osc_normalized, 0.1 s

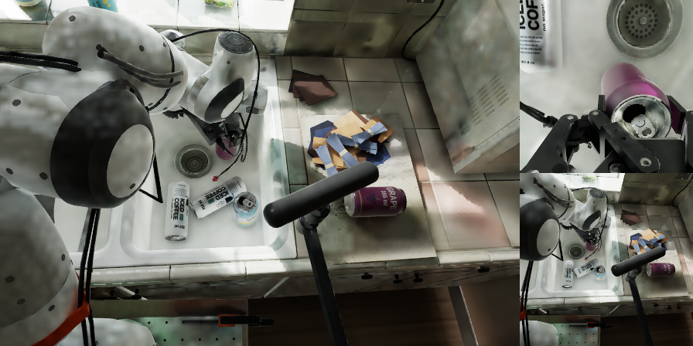R 534 -216 -96, -1 2 -100, 83 56 0, 63. Camera 29 -212 740, 42 -11 -90, -1 -99 11

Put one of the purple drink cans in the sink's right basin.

[-0.002, 0.001, -0.013, 0.000, 0.000, 0.000, -0.45]
